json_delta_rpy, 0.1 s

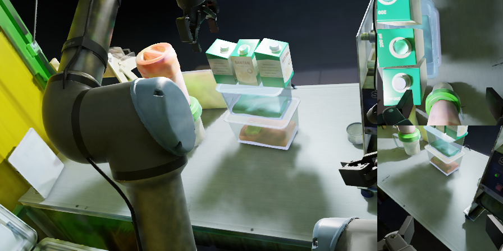R 378 -168 357, 57 54 -62, 68 -73 0, 88. L 693 244 405, 0 0 -100, -99 14 0, 88. Camera -100 -229 866, 62 50 -60, 39 -86 -32

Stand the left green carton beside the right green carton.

{"left": {"position": {"x": -5.5, "y": -0.8, "z": 1.6}}}
